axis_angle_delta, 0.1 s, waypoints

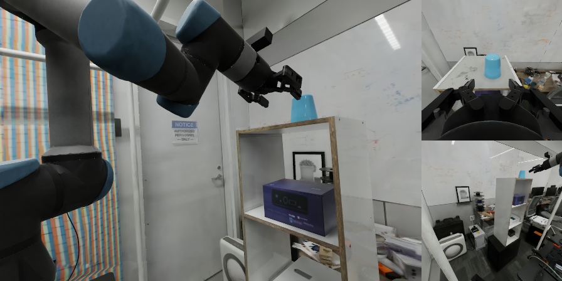R 563 -193 361, 92 4 -38, 4 -100 0, 84. Camera 142 -458 254, 57 82 3, 82 -57 -7

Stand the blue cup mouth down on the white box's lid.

position: 3.3 -0.1 1.9; rotation: -0.06 -0.90 -0.42 0.3; gripper: 8.5
